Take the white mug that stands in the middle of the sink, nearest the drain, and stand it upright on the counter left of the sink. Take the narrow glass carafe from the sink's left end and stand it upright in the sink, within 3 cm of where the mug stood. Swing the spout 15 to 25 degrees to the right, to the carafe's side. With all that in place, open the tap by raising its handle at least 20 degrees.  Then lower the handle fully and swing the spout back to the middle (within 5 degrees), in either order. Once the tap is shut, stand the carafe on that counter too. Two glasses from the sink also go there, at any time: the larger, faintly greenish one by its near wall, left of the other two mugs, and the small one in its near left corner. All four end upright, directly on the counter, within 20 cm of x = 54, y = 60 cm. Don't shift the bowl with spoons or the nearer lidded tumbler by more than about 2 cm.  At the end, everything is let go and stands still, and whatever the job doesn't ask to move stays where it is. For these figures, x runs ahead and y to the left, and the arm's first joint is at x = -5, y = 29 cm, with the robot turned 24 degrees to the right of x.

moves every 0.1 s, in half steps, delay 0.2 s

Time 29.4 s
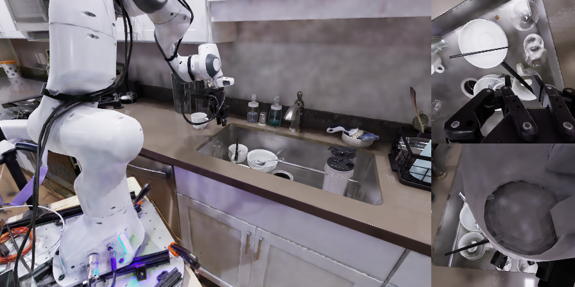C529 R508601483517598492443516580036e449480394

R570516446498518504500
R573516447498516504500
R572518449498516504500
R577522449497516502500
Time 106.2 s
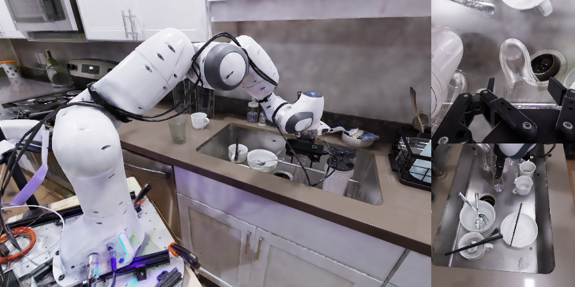C529 R596639454512598515413503550078e496521394

R498498501500500500460
R498498501500500500460
R498498501500500500460
R497500499500500500460
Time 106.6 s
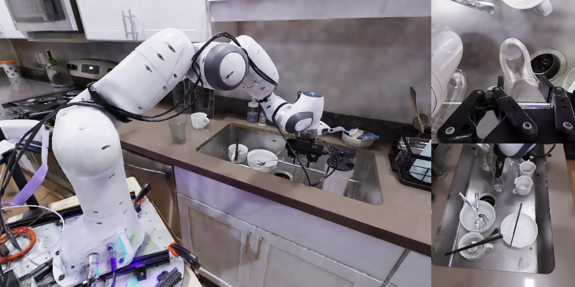C529 R596639454512598515413503550053e496521394

R498500501500500500460
R498498501500500500460
R497498499
R497500499
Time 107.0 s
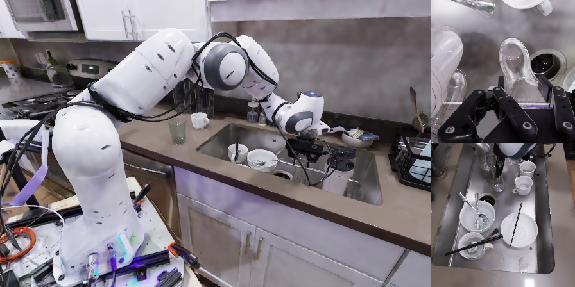C529 R596639454512598515413503550053e495520394

R497500499
R499500498
R499500498
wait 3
R498480497
R498462497
R497426495
R495394492
R483364480
R471348469
R449352450496500505490
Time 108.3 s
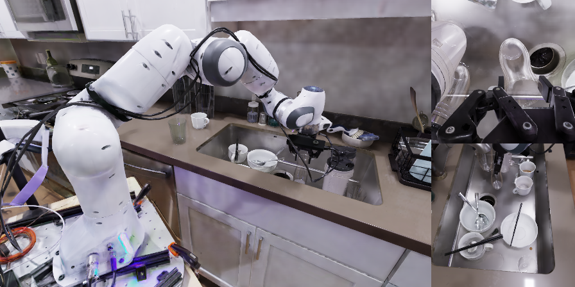C529 R598629455514598516413504550053e493515393

R431362433496500505490
R427392430496498505490
R429416434494498506490
R444448450494498506490
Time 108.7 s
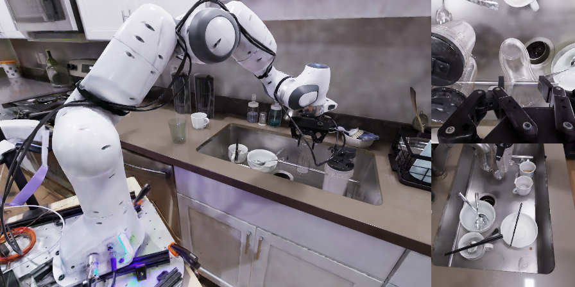C529 R594609450514598517414504550053e488502389

R460470464496498505490
R473484477
R484490482
R489490486
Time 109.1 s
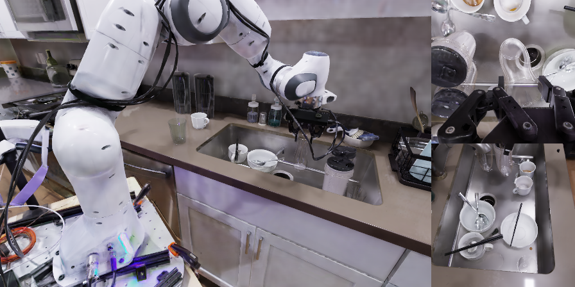C529 R589604446512598516413503550053e483494386

R492488488
R495486489
R496488490
R497492492
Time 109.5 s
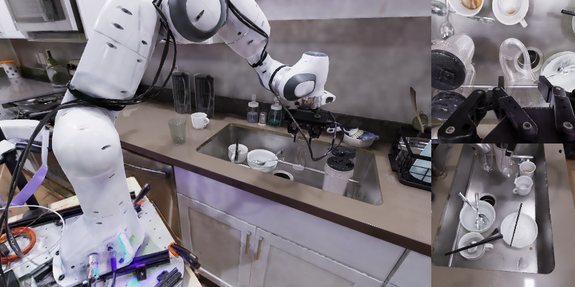C529 R588604445512598516413503550053e482493385

R498498494
hold
R499504503
R500504504
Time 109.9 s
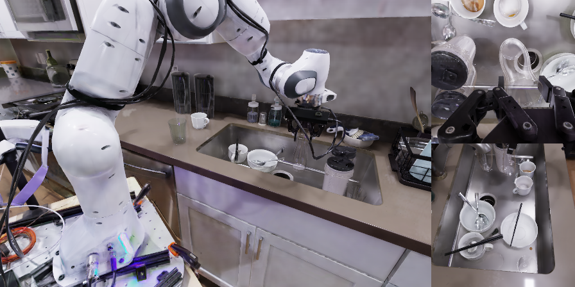C529 R587602443512598515413503549053e481492384

R500502504
R502502503
R502502503
R504502502
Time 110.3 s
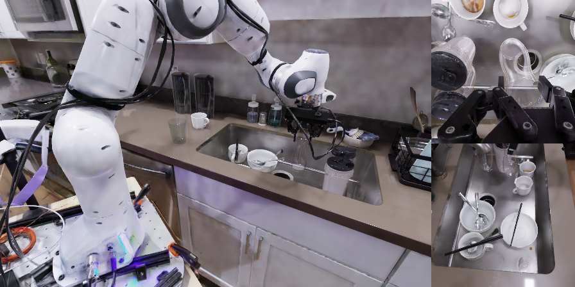C529 R587603444511598515413503549053e481492384

R504502502
R504502502
R480496510
R459488517500498500490
R433480526500496500490
R412470530500494500490
R407466529
R401462527501496497490
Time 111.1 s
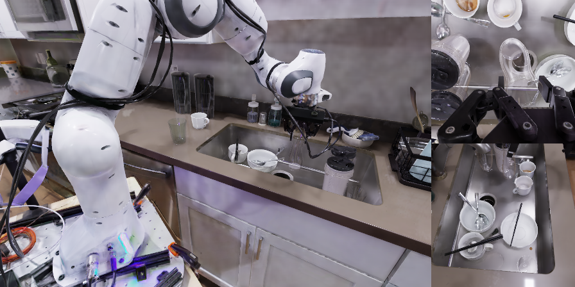C529 R581602447509598515411501546053e479490384

R400464526501496497490
R404466523501496497490
R405468525502496496490
R406468527502496496490
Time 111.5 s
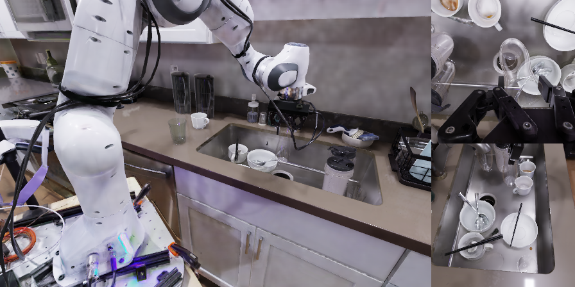C529 R567597453508599515409501542053e472484383

R410470526
R411470531502496496490
R410470534
R414472536502496496490
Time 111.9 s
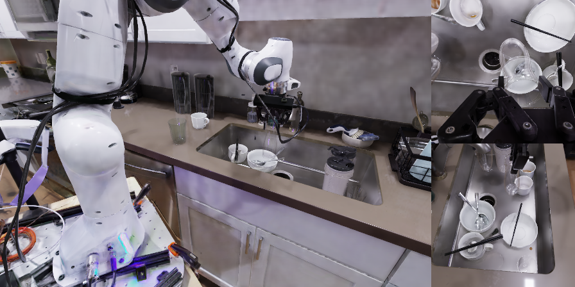C529 R554594458507599516408500539053e465480381

R415472538
R415472538502496496490
R418472538
R416472539502496496490
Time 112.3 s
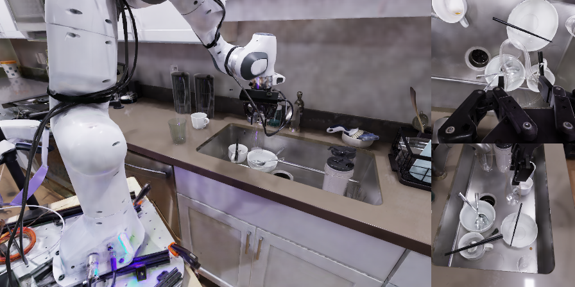C529 R542590464506599516406500535053e459476380

R416472539502496496490
R418472538503496498490
R418472538503496498490
R416472539
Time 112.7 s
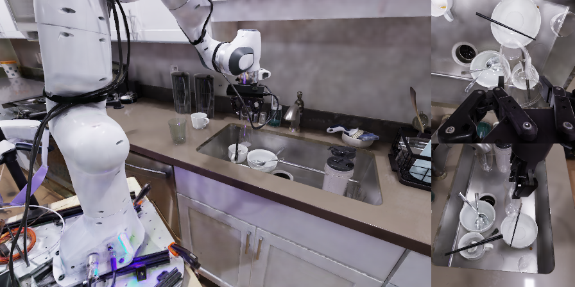C529 R529587471506598516405501531053e454474378

R418474538503498498490
R416476539502496499490
R414476540502496499490
R418478538502496499490
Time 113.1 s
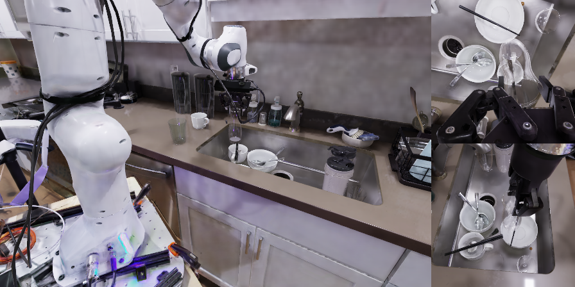C529 R517584478506598517404501527053e450473378

R415480538502496499490
R415480538500496500490
R417482537500496500490
R416484539
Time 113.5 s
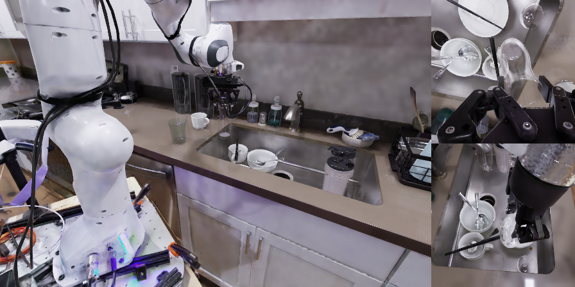C529 R505582485505598518403501523053e446472378

R414486540501498502490
R417488541501496502490
R417488541
R419490544502496499490
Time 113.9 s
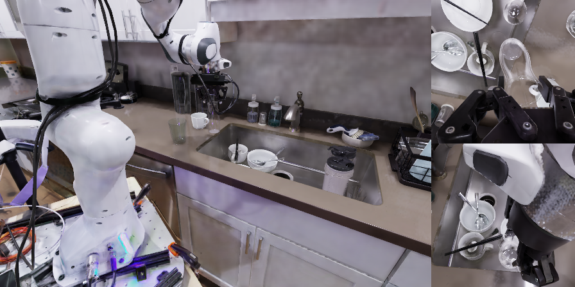C529 R492581491504598519402500520053e444472378

R420490546502496499490
R421490550502496499490
R418492554503496501490
R422496557
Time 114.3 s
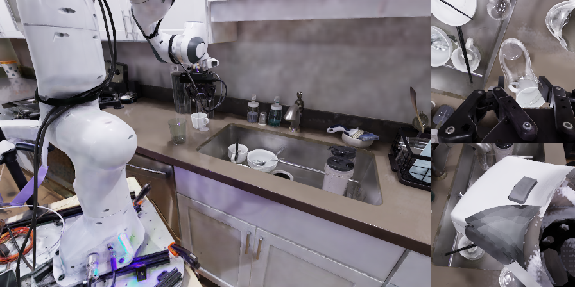C529 R479580497504598519401501515053e442472379

R422500559501496502490
R421502562
R424504563501496502490
R422508564501496502490
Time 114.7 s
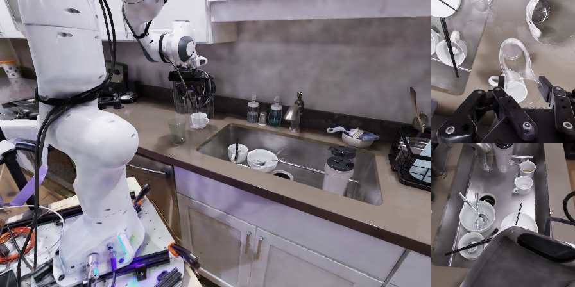C529 R467579503504598520401501512053e440472381

R425512562499496503490
R432514557
R450512548499500503490
R470524535
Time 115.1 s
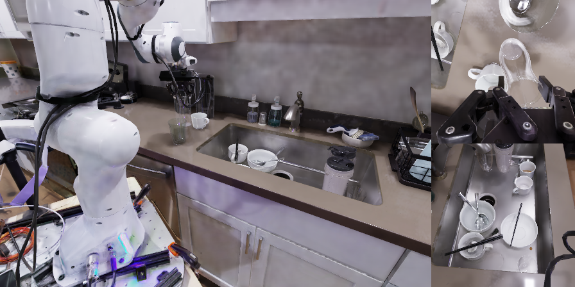C529 R455580509503598521400501508053e440474385

R486530526
R496534519
R497534521
R496528524
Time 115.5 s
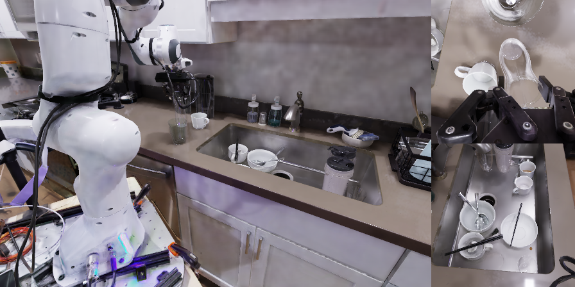C529 R452584511502598519400501507053e441475388

R496522524
R497520521
R497518521
R497520521
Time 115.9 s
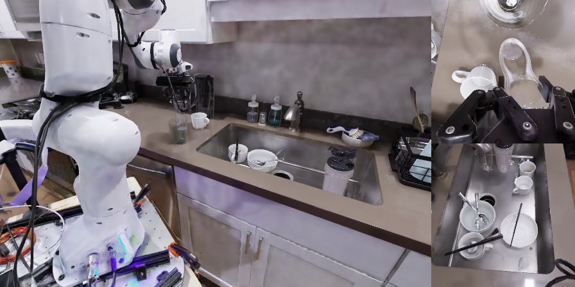C529 R452587512502598519400500507053e442476390

R497518518
R497514518
R496510517
R496506517
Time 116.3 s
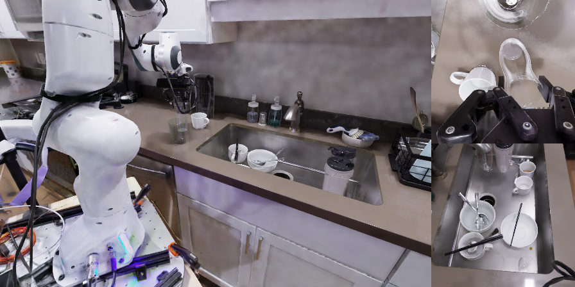C529 R452590512502598519400500507053e442477391

R498504515
R498504515
R499504513
R499504510
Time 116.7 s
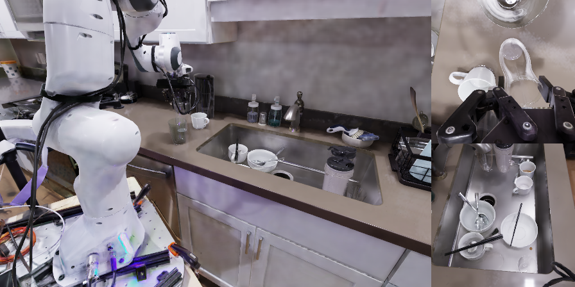C529 R451590513502598520400500508053e442477392

R500502507
R500502504
R502502503
hold
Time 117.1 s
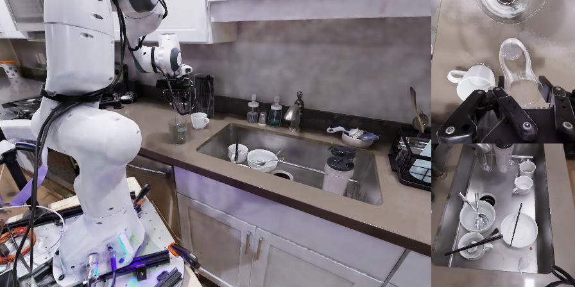C529 R451590514502598521400500509053e442477392

hold
hold
hold
hold
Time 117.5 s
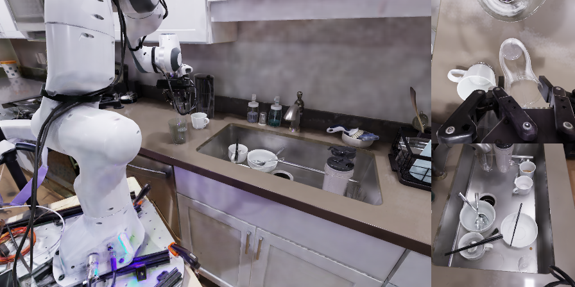C529 R451590514502598521400500509053e442478393

R501502497500498500525
R501502497500498500525
R501502497500498500525
R501500497500498500518
R501500497500498500508
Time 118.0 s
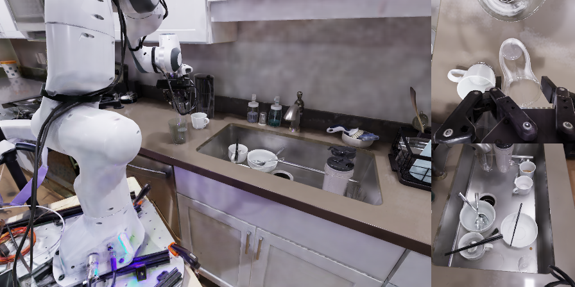C529 R451590514502598521400500509069e442478393

hold
hold
hold
hold
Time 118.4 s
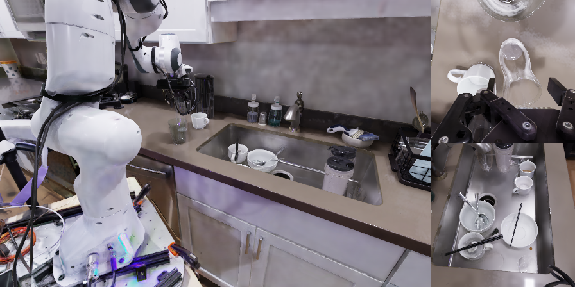C529 R451590514502598521400500509077e442478393

hold
hold
hold
hold
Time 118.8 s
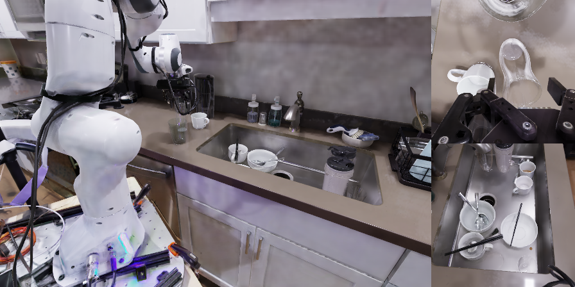C529 R451590514502598521400500508077e442478393

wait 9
R498476494
R498452489
R513428475498494501500
R527412457495488503500
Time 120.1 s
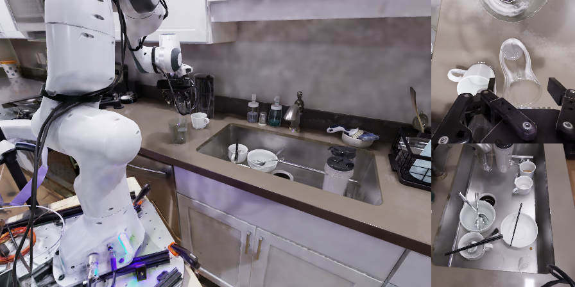C529 R452589515502598521400500508077e442477391

R552434443493478507500
R570460439491470508500
R566488444491470508500
R568510447492468510500
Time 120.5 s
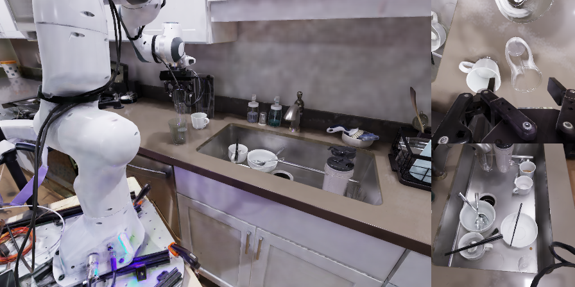C529 R458578510499598521400499499077e441474386

R565518449492466510500
R559518455493466512500
R560526457492466510492
R559536458493466512492
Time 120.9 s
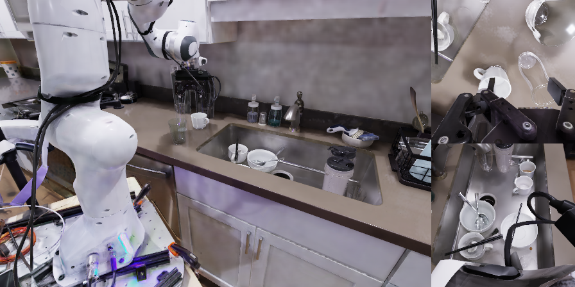C529 R470580502493598517402496482077e444474383

R555544463493468512494
R554556466493470512490
R551564468492470510490
R547566473492472510491
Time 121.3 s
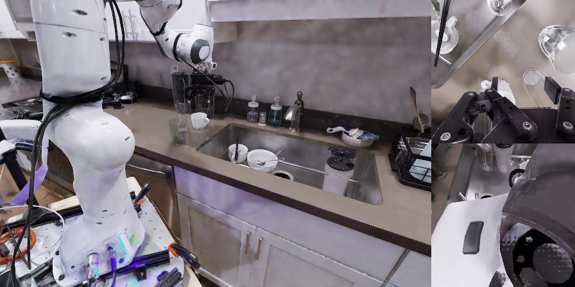C529 R479585495487598513406492467068e447474384

R545568474493472512491
R548568474495472510491
R550564478495474510493
R553566478496474512490
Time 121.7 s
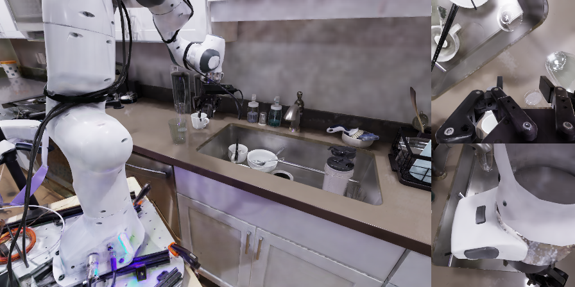C529 R487596489484598508412489454050e453477386

R554568480496472512490
R552566481496472512491
R548574482495474510492
R542580485495476510493
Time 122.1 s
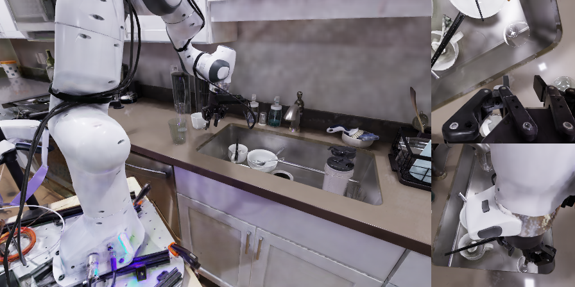C529 R494605483479598505419486443039e459481389

R538580485494478509494
R528580492495482508500
R521576496496486505500
R514568500497490502500
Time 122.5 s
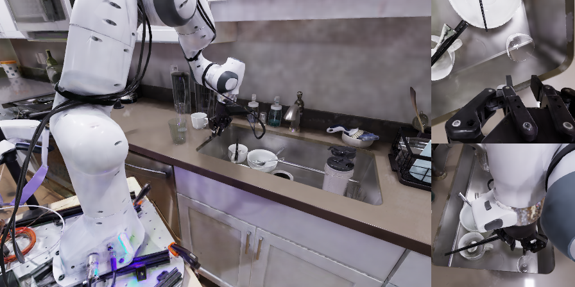C529 R499616479475597501426482435032e465485392

R513558506497492499500
R512548507497494499500
R513536509
R513530509
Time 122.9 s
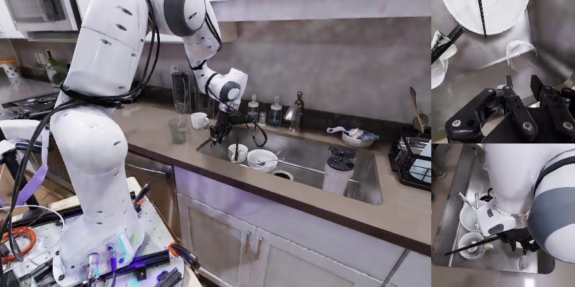C529 R499624478472596499429479432032e469489395

R511528510
R511528510
R510530508
R508532509
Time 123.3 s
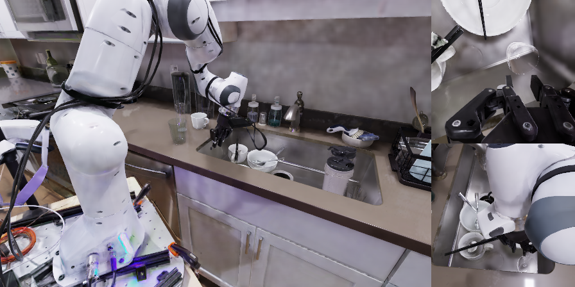C529 R499627478472596499430479432032e470491396

R508530509
R508524509
R508518509
R508514509
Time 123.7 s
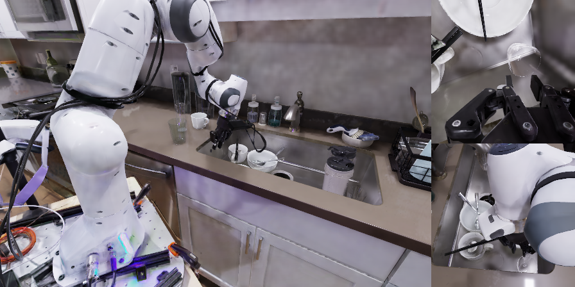C529 R498629478472596499430479432032e471492397

R509512511
R508510509
R507508507
R505506504
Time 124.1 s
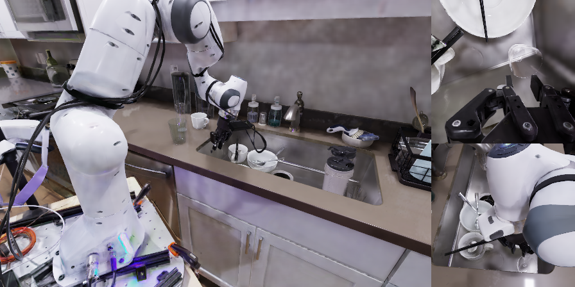C529 R499630479473596499430479431032e471493398

hold
hold
hold
R498496497
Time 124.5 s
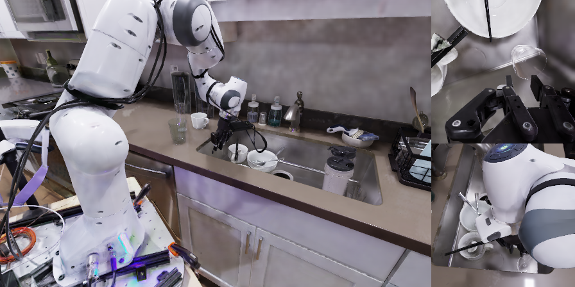C529 R500632479473596499430480431032e471494399

R498496497
R498496497
R498496497
R498496497
R498496497
R498496497
R491522496
R485546495
